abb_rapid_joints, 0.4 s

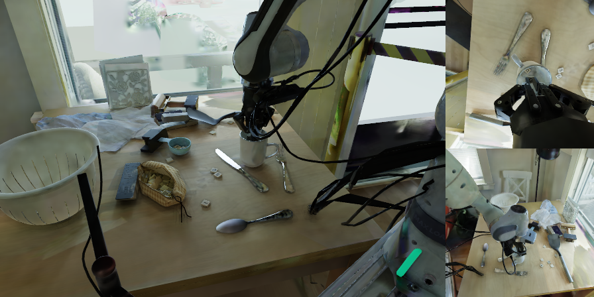R joints -3 17 -1 -136 0 153 4, 502 -28 84, -1 1 -100, 11 99 1, 17. Camera -61 539 558, 65 -53 -54, -63 -78 0
MoveAbsJ [-2.7,17.2,-1.0,-136.2,-0.4,153.3,3.6], vmax, fine, tool0;
g_MoveTo 17.0;

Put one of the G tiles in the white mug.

MoveAbsJ [-2.5,19.0,-1.0,-136.7,-0.9,156.1,3.3], vmax, fine, tool0;
g_MoveTo 0.0;
